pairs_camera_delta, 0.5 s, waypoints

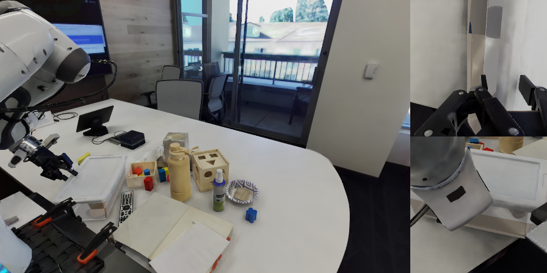R -576 173 895, 62 67 40, 77 -60 -19, 45. Camera 653, -1 -90 -44

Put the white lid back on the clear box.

position x=-24 y=-57 z=-25 rotation rx=+0.2 ry=+1.1 rz=-0.7 grip=+42
